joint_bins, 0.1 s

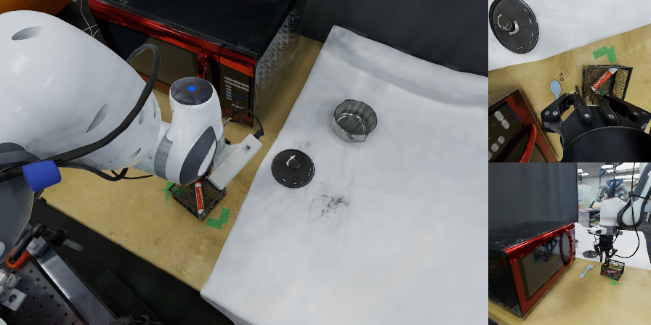R joints -22 49 15 -116 -33 163 -72, 562 -26 67, 3 2 -100, -100 -1 -3, 26. Camera 347 -321 830, 34 29 -89, 65 -76 0

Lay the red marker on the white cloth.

132 124 123 121 132 134 150 71
